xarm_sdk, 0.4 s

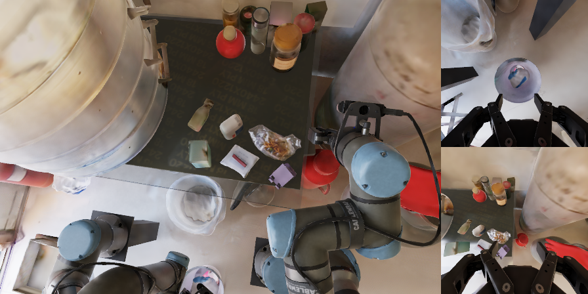R 377 -376 930, 47 -2 -88, 0 -100 3, 88. L -195 -38 375, 3 5 -100, -50 -86 -6, 74. Camera 139 -179 1681, 21 11 -97, 15 -99 -8
right.set_servo_cartesian([377.3, -376.4, 929.5, 178.3, -28.0, 0.8])
right.set_gripper_position(850)
left.set_servo_cartesian([-195.2, -38.5, 375.4, -176.5, 0.2, -30.0])
left.set_gripper_position(716)

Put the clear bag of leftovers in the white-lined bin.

left.set_servo_cartesian([-176.2, -40.0, 416.8, -176.8, -0.2, -26.4])
left.set_gripper_position(849)
